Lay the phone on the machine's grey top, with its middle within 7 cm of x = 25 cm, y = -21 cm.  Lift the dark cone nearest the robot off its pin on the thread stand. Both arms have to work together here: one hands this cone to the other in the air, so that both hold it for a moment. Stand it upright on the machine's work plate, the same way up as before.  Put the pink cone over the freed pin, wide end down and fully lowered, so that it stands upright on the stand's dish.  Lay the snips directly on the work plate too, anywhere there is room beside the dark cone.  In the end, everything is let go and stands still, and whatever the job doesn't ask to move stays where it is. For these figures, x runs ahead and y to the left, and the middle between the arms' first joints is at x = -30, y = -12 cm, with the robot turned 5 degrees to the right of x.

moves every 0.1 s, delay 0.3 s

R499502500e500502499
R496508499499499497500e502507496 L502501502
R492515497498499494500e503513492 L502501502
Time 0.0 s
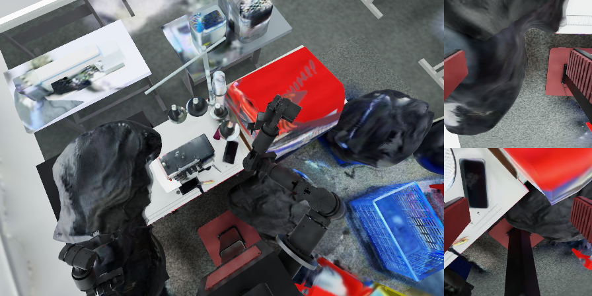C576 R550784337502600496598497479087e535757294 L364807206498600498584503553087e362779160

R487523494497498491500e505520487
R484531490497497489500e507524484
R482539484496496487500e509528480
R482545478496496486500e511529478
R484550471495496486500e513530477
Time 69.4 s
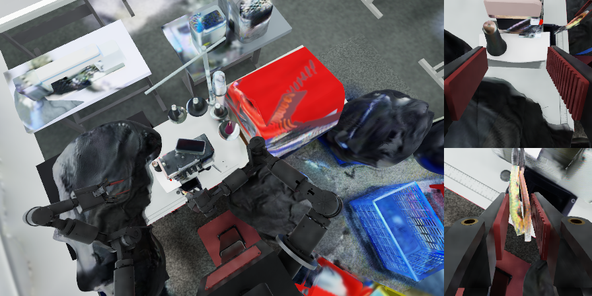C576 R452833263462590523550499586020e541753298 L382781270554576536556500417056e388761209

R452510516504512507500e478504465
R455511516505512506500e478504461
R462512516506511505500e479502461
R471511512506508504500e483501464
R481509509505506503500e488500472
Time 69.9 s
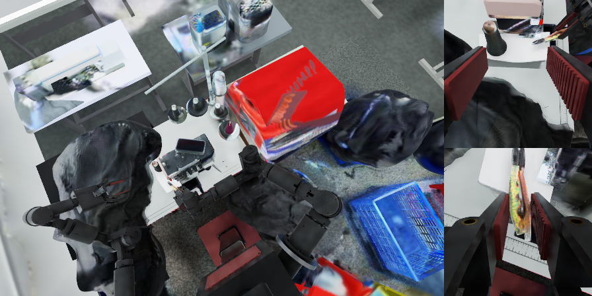C576 R430837271458583536566501575020e534754287 L382781270554576536556500417056e388761209

R489506505503504502500e493500482
R496502501e497500492
hold
hold
hold
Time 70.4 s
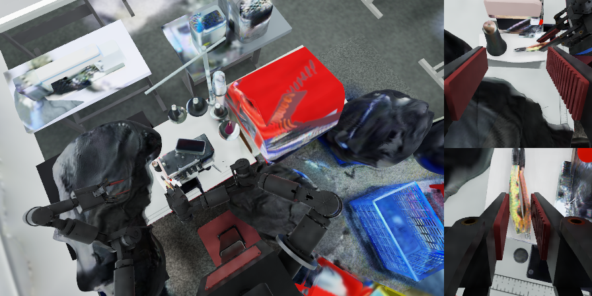C576 R421841276458579546573500568020e528755275 L382781270554576536556500417056e388761209

hold
R499501501
R499501501
R499501501
R499501501
R499501501
hold
R499501501
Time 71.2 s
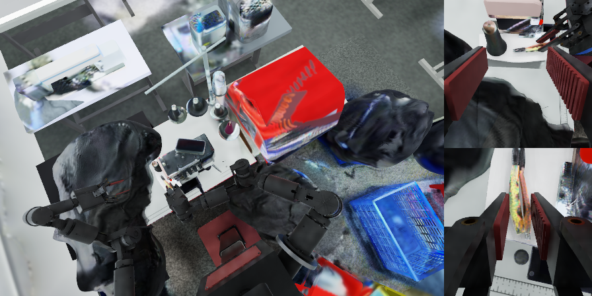C576 R421841276458579546573500568020e528755274 L382781270554576536556500417056e388761209

R498501501
hold
R500501500
R500502500
hold
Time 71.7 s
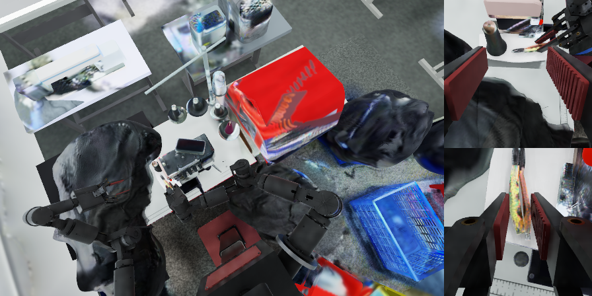C576 R420842277458579546573500568020e528755274 L382781270554576536556500417056e388761209

R500502500
hold
R501502500
R500502500
R500502500e498496501
R500502500
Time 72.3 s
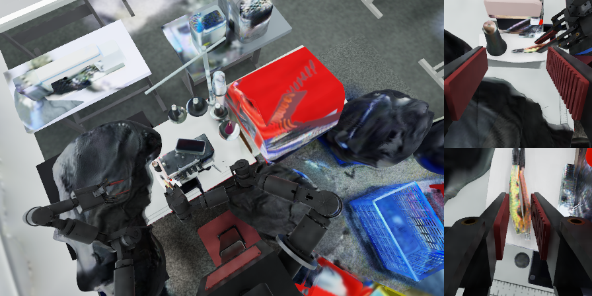C576 R420842277458578546573500568020e527755274 L382781270554576536556500417056e388761209

R500500500
hold
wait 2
R500500500500500500514
R500500500500500500513
R500501500500500500511
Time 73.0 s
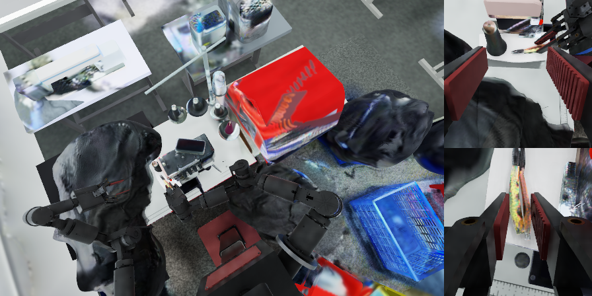C576 R420843277458578546573500568020e527754274 L382781270554576536556500417056e388761209

hold
hold
hold
hold
R501498499
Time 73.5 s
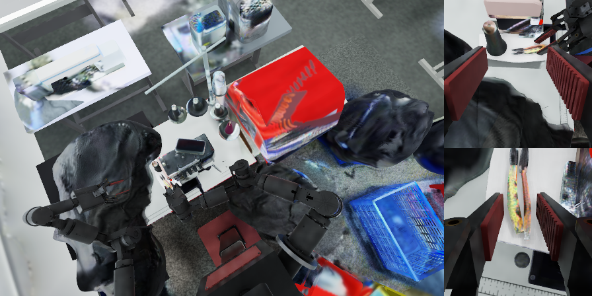C576 R420843277458578546574500568032e527754274 L382781270554576536556500417056e388761209

R502496498
R504493496
R506489494
R511481489
R516475486
R521468481
R525463478
R525463478
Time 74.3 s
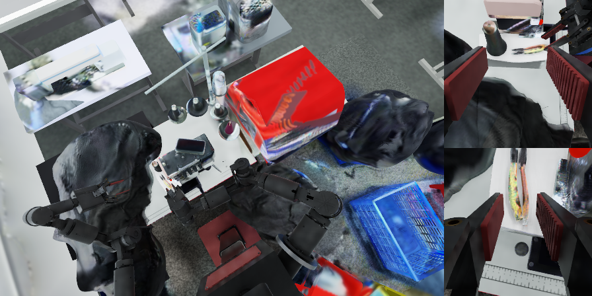C576 R425835272458579546574500568032e527753277 L382781270554576536556500417056e388761209

R524464479
R517474485
R510483490
R504493496e497492502
R501498499e498493502
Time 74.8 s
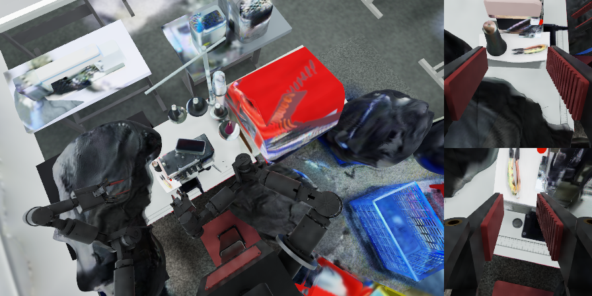C576 R437819261458578545573500568032e527749281 L382781270554576536556500417056e388761209

hold
hold
hold
hold
hold
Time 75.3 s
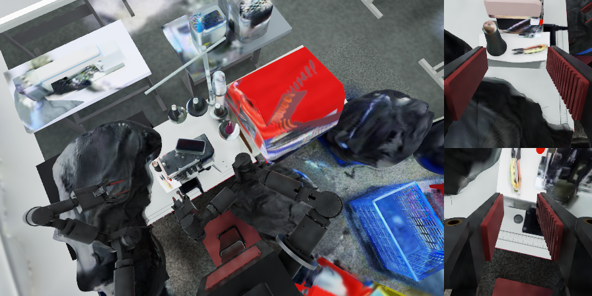C576 R438817260458578545573500568032e527747281 L382781270554576536556500417056e388761209

hold
hold
hold
hold
hold
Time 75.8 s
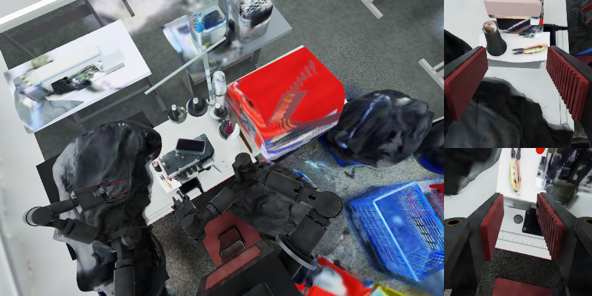C576 R438817260458578545573500568032e527747281 L382781270554576536556500417056e388761209

hold
hold
hold
hold
hold
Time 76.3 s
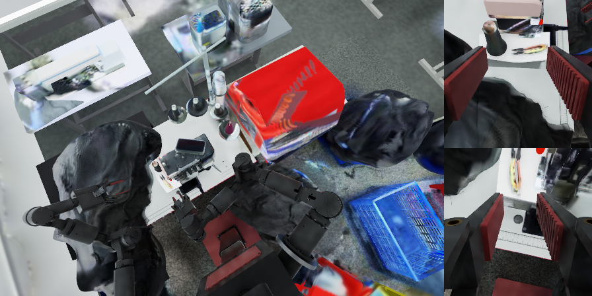C576 R438816260458578545573500568032e527747281 L382781270554576536556500417056e388761209

done
